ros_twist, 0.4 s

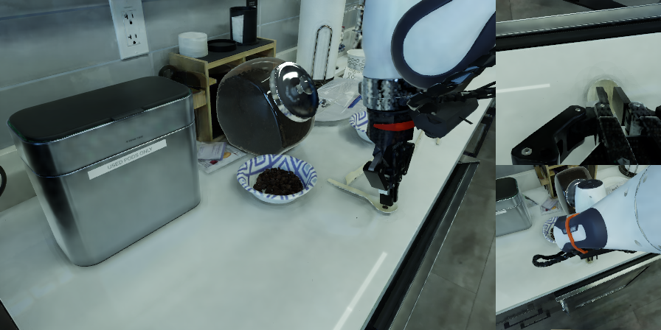R 379 139 32, -20 -6 -98, -28 96 0, 14. Camera 74 581 405, 74 -39 -54, -46 -89 0

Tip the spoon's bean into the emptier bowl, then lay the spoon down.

twist: {linear: {x: 0.017, y: 0.004, z: 0.034}, angular: {x: -0.01, y: 0.02, z: 0.00}}
gripper: {position: 0.021}
